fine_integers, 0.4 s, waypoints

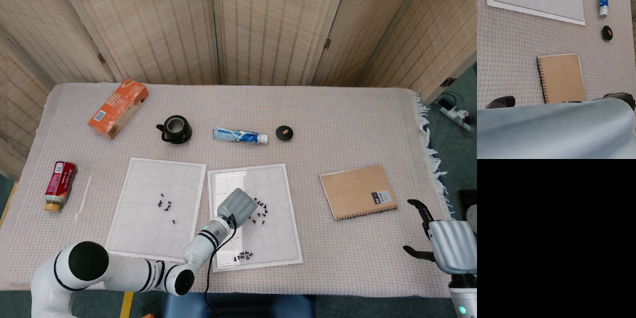R 332 -424 196, 49 42 -77, 85 -5 52, 103, tips -18 69 145, -20 159 147, -29 79 93, -42 84 75, -56 85 63. L 407 -21 27, -10 -17 -98, 75 -66 4, 3, tips 4 100 108, 24 110 139, 24 81 82, 39 86 72, 57 83 68. Camera 208 -20 875, 42 1 -91, -2 -100 -2
33212,-42444,19610,19588,21158,10409,10300,-1750,6875,14454,-1958,15926,14661,-2902,7919,9316,-4186,8413,7526,-5642,8530,6315,40703,-2066,2715,27527,12342,-2418,314,423,10013,10847,2446,11014,13900,2350,8061,8207,3914,8591,7237,5727,8302,6786

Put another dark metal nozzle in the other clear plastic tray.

33212,-42444,19610,19588,21158,10409,10300,-1739,6881,14454,-1957,15930,14660,-2894,7920,9299,-4186,8413,7526,-5642,8530,6315,40546,-2236,1208,28025,11804,-2310,0,442,9995,10916,2451,11075,13930,2350,8061,8207,3910,8593,7229,5722,8302,6775
